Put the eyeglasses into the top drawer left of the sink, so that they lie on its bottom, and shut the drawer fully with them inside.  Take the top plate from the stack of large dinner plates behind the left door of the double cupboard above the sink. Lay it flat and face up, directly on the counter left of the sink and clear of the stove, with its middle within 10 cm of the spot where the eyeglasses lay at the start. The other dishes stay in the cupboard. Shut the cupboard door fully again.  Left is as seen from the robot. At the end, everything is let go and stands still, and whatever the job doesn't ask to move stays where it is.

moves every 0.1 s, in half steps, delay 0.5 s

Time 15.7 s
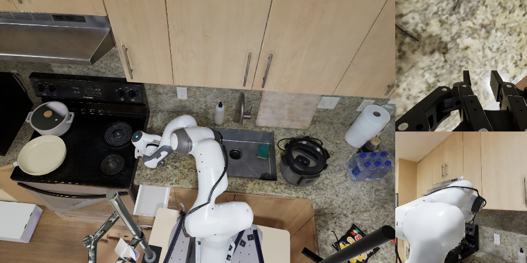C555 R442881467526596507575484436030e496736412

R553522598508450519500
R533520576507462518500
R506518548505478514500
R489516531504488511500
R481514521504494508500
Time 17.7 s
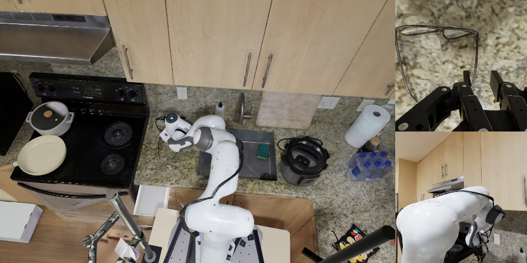C555 R463881504502598519600500491030e518748417

R502498497
R502498497
R502498497
R502498497
R502498497
R502498497
R502498497
R504498498
R504498498
R503498500
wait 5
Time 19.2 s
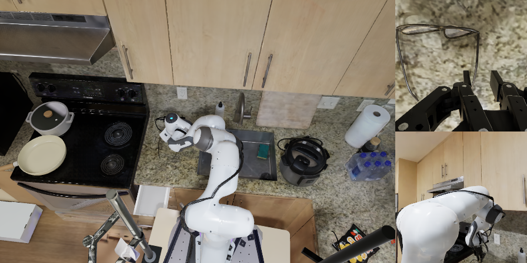C555 R462880504502598519600500491030e518747417

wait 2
R504512508
R505524514
R509548527498496499500
R508570539
R504584544499494502500
R501594541499494504500
R499590534499494504500
R497580530499496504500
R495570526499496504500
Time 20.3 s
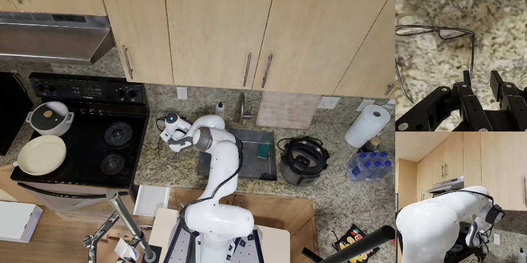C555 R464882505504598519600498491030e518749417

R495560524
R495550519e470562490
R498542516e472552491
R496532515
R492522514501496506500
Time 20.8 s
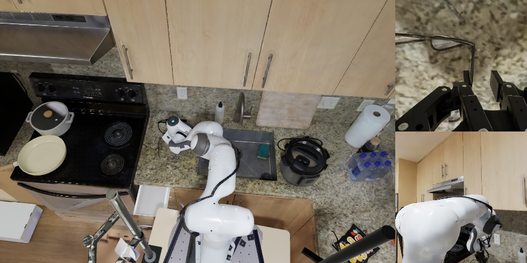C555 R466893509505598520600497493030e515761417

R493520512500496507500
R496520509500496507500
R498522509500496507500
R498520506501496506500
R496514505
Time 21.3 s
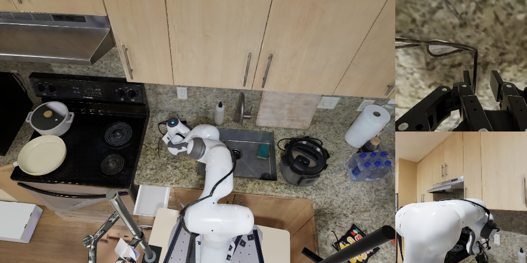C555 R466898510506598519600496493030e511767416

R496508502
R496500502
R496496502
R497494500
R497494498
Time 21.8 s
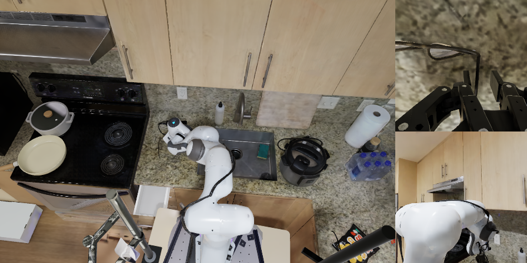C555 R466901511503598519600498494030e510769415

R498496496
R499496494
R501498496
R501498496
R501498496
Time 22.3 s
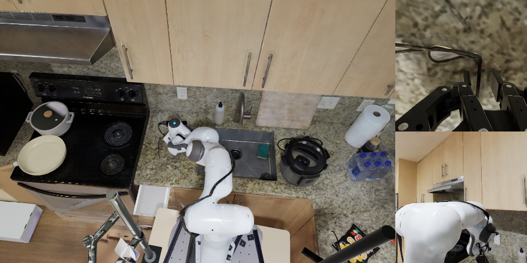C555 R465901512502598520600499495030e510771415

R501498496
R502498497
R504498495
R504498495
R504498495
R502498497
R504498498
R504496498
R504498498
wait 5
R499500502500502500471
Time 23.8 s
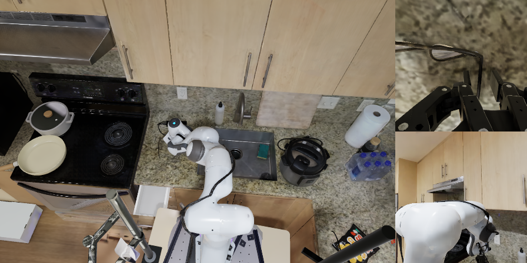C555 R465901511502598519600499495030e510771415

R499500502500502500471
R499500502500502500474
R500500503500502500483
R502500501500502500492
hold
hold
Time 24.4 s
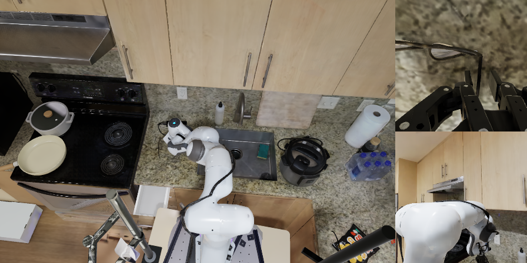C555 R465901511502598519600499495022e510770415

hold
hold
hold
hold
hold
